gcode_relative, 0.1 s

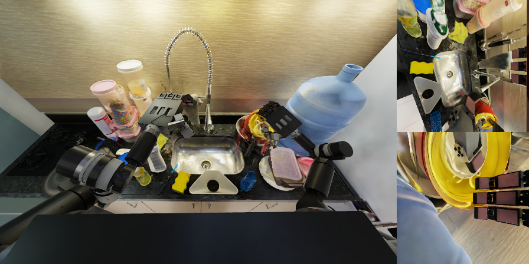R 684 -388 187, 31 82 -49, 87 -3 50, 25, tips -21 94 158, -30 116 145, -38 136 121, -36 156 97. L 496 54 330, 30 -91 -28, -86 -39 32, 117, tips -33 -92 164, 54 -218 212, 49 -244 186, 46 -262 153. Base. Camera 110 2 724, 67 -1 -74, -1 -100 0

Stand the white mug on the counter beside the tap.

T1 G91 G1 X0.5 Y-1.0 Z-1.3 A1.2 B0.4 C-1.5 S24.8
